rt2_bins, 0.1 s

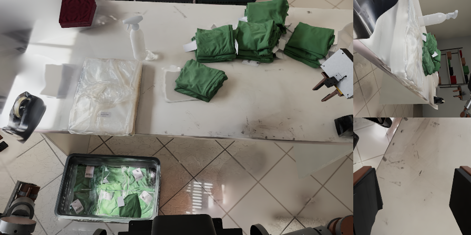R 486 -521 220, -16 40 -90, 93 37 0, 42. L 369 626 120, 74 -65 -19, 1 -28 96, 72. Camera -1 18 1033, 44 -3 -90, -3 -100 1

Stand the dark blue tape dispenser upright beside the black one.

0 128 128 128 128 128 128 105 127 133 111 114 123 135 0
